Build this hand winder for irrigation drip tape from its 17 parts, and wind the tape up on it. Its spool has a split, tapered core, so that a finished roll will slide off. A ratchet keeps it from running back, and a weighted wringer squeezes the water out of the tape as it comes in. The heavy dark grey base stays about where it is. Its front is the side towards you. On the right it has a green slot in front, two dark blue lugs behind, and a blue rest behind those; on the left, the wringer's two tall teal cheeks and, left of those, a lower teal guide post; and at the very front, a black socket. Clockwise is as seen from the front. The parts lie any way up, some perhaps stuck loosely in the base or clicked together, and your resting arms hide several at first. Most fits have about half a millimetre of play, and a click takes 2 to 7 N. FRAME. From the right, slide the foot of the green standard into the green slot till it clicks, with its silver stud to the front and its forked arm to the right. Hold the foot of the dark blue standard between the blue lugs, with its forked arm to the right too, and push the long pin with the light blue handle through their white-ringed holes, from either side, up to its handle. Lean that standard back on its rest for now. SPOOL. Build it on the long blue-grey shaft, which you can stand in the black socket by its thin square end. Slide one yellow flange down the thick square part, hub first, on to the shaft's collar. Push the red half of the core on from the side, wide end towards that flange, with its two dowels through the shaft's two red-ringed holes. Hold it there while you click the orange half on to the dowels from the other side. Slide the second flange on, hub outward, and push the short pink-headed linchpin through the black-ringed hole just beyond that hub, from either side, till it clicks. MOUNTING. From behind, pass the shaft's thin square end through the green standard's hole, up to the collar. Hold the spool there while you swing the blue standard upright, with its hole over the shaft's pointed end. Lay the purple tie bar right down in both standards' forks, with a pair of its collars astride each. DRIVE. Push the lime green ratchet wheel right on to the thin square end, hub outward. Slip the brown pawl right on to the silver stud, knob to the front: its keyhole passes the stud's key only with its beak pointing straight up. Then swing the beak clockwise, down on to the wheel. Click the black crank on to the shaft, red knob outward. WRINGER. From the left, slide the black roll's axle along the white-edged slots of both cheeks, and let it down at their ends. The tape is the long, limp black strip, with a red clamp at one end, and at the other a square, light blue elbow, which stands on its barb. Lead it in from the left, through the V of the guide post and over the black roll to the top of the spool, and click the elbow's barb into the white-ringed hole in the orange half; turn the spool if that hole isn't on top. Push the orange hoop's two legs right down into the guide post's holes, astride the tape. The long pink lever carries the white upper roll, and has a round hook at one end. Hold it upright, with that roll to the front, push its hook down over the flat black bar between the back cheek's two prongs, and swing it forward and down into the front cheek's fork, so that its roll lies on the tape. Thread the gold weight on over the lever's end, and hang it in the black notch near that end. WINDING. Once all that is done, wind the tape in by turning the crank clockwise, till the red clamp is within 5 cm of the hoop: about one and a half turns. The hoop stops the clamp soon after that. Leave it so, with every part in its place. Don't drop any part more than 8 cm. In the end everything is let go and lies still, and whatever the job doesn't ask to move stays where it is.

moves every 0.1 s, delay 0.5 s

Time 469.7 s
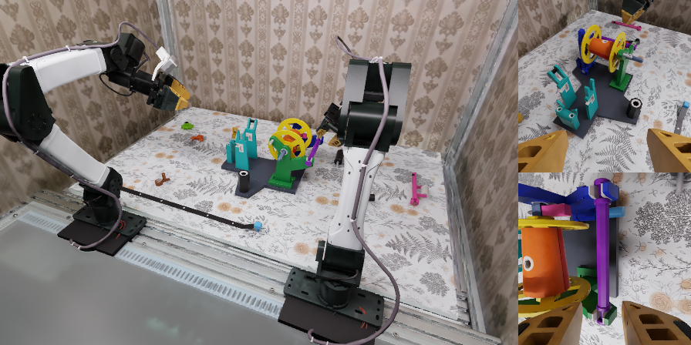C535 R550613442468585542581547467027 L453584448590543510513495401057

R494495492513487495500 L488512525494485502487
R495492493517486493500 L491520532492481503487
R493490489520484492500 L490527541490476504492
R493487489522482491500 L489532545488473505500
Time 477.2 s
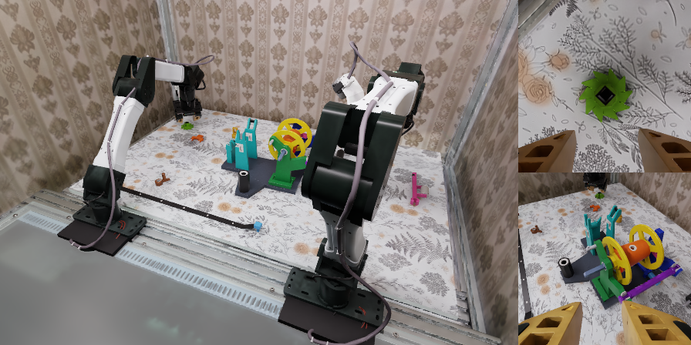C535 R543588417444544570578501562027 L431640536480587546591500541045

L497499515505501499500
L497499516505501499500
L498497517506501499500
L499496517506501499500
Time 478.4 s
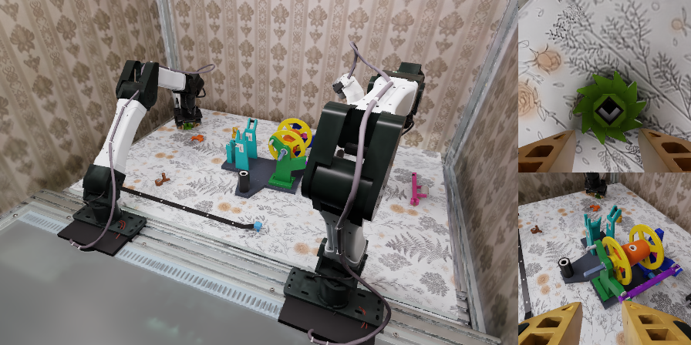C535 R543588417444544570578501562027 L430649538479588543591502542045

L499492515505501499500
L499491514505501499500
L499492513505501499500
L499491513505501499500
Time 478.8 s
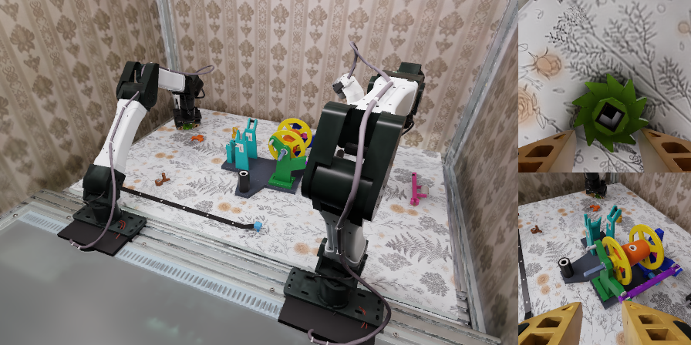C535 R543588417444544570578501562027 L429650539479587544591501542045

L499492512505501499500
L500492510504501499500
L501493507503501499500
L503494505
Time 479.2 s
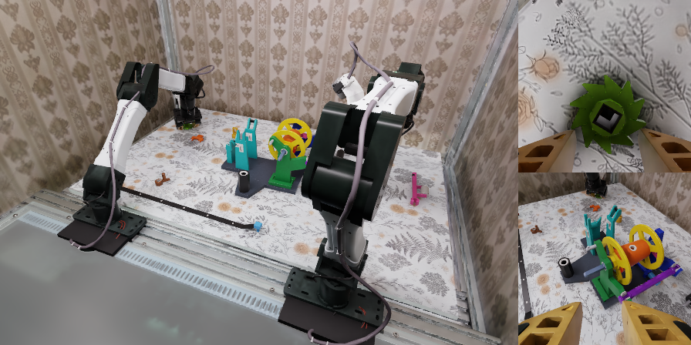C535 R543588417444544570578501562027 L429650539479587544591501542045

L503497502
L502499500
hold
hold
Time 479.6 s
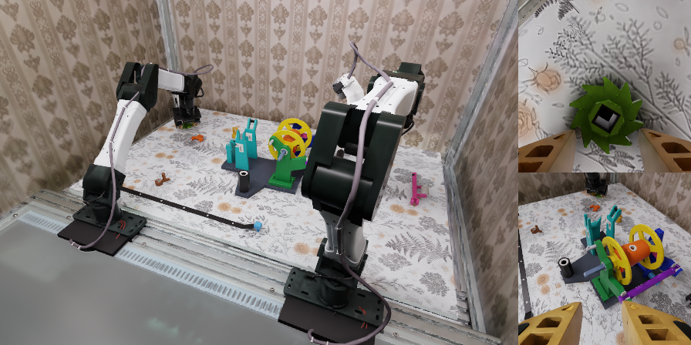C535 R543588417444544570578501562027 L428649541479586547591500542045

L501500499500500500460
L501500499500500500460
L501500499500500500467
L500502497499500500478
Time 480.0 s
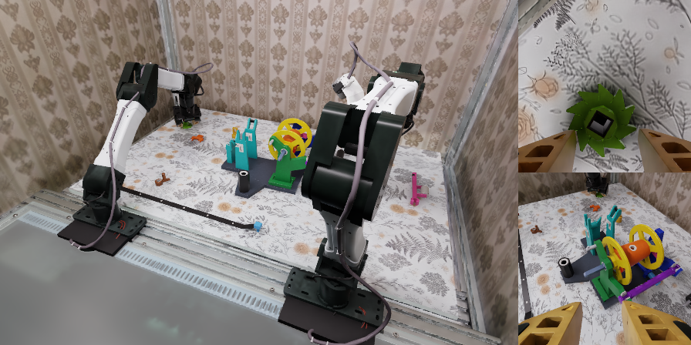C535 R543588417444544570578501562027 L429648543480585548591498541045

L500502497
L500502497
L500500500500500500500
hold
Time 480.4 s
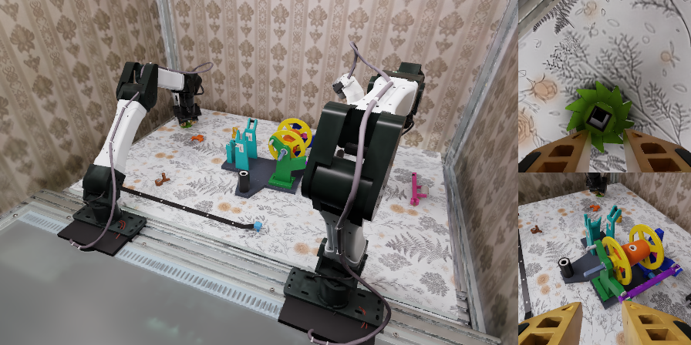C535 R543588417444544570578501562027 L429648543480585549591498541011

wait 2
L499501499499499500539
L498501498499499501539
L498498498499498501526
L497496498
L497496499498497501500
L496496501498496501500
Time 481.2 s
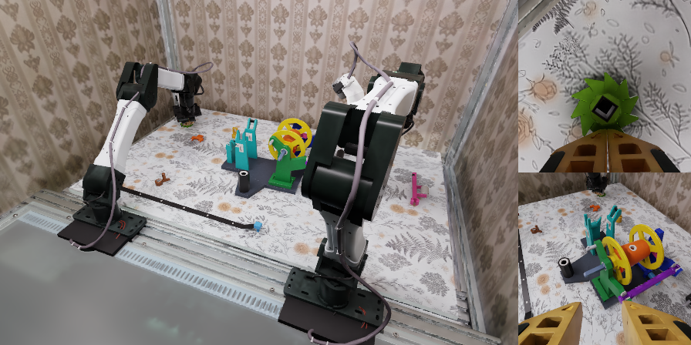C535 R543588417444544570578501562027 L429648543480585549591498541006

L496496502498495501500
L495500500498494501500
L493503497497493501500
L493503497497493502500
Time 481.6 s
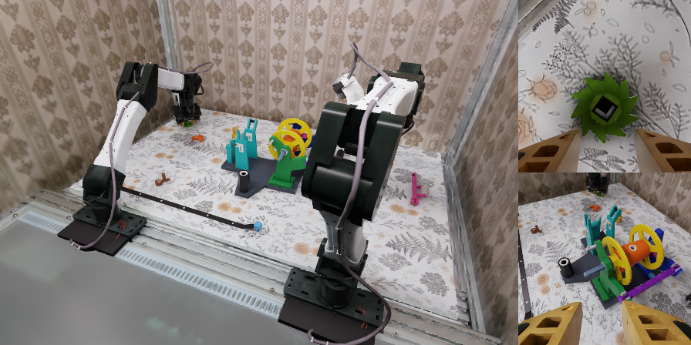C535 R543588417444544570578501562027 L429648543480585549591498541038

L493501498498493502500
L492499499498493502500
L491499499498492502500
L491499499498492503500
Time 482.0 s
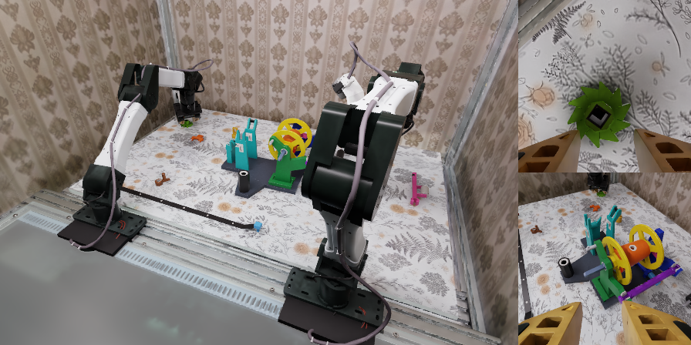C535 R543588417444544570578501562027 L429646545480585549591497542038

L490501498498492503500
L490501497497493503500
L490501497498493503500
L490500497498493504500
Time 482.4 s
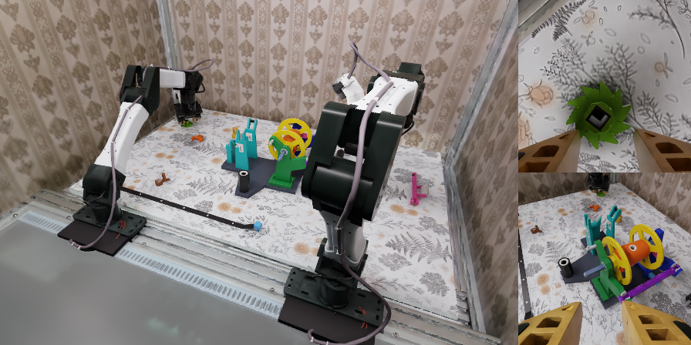C535 R543588417444544570578501562027 L429646546480586548589496545038

L489500497498493504500
L489500498498493504500
L490500498499493503500
L490500499499494503500
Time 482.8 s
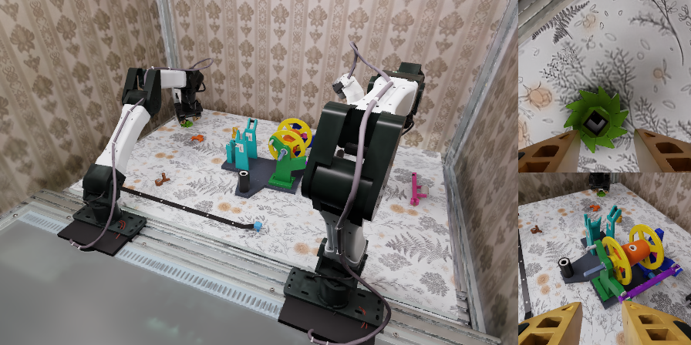C535 R543588417444544570578501562027 L430646547479586547588496548038

L490500498499495503500
L490500498499495504500
L490500497499495504500
L490500497499495504500
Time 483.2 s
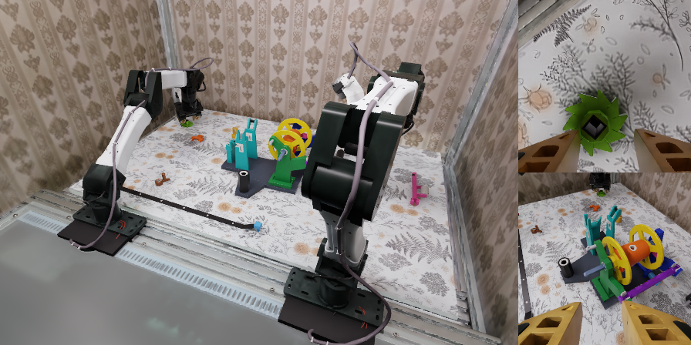C535 R543588417444544570578501562027 L429646547478586546587496550038

L490500497499495504500
L490500497499495503500
L492500498499496503500
L494500498499497502500
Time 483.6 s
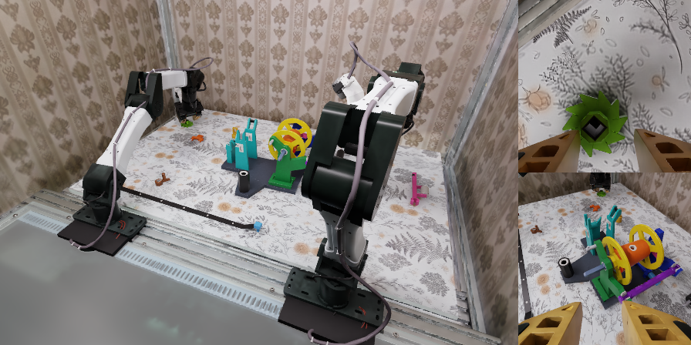C535 R543588417444544570578501562027 L430646548478586546586495550038

L496500499
L497501499
hold
hold
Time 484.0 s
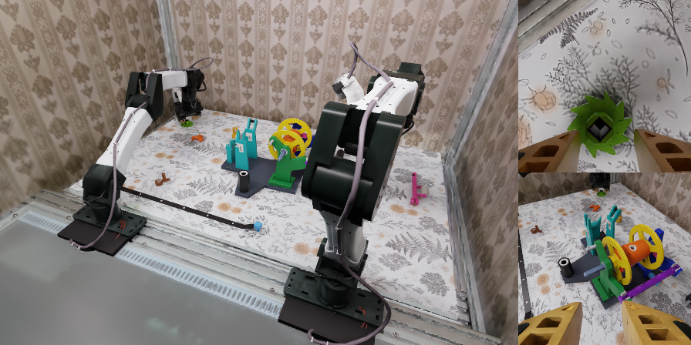C535 R543588417444544570578501562027 L429646548475586545585497552039

hold
hold
hold
hold
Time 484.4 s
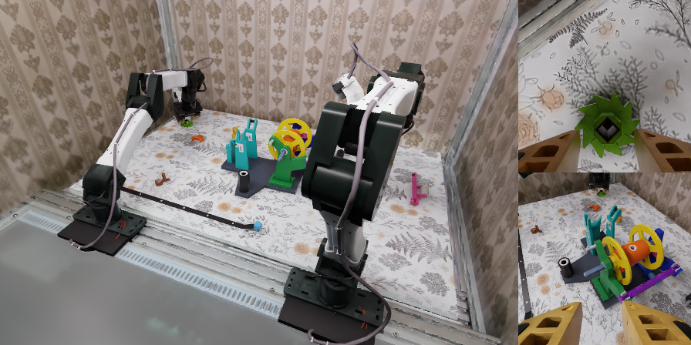C535 R543588417444544570578501562027 L427646547473586544584499554039

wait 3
L501496502502501500500
L501494503
L501491504504501500500
L501490505505501500500
L501490505505501500500
L501487505505501501500
L501483506507501501500
L501483506507501501500
L501483505507501501500
L501483504506501501500
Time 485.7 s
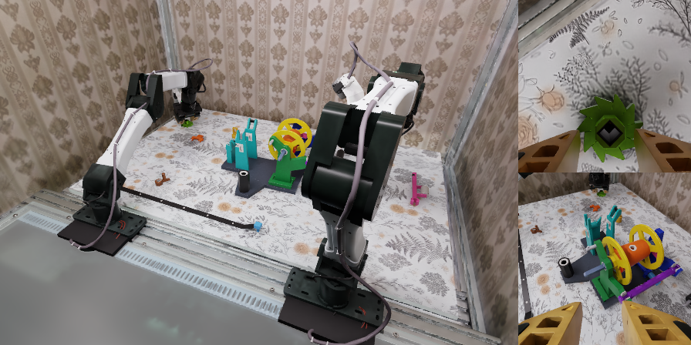C535 R543588417444544570578501562027 L427647547473586543584499554039

L502483504506501501500
L502484504505502501500
L503485504505502501500
L502487505505501501500
